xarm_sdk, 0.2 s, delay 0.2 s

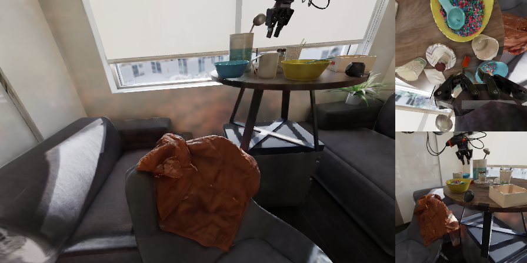R 728 -173 173, 27 -2 -96, 1 100 -2, 40. Camera 177 522 148, 78 -41 -47, -49 -87 -6
arm.set_servo_cartesian([728.2, -173.1, 172.6, -178.7, 15.7, 179.8])
arm.set_gripper_position(406)

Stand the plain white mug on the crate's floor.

arm.set_servo_cartesian([675.7, -157.9, 155.3, -180.3, 17.8, 190.6])
arm.set_gripper_position(413)
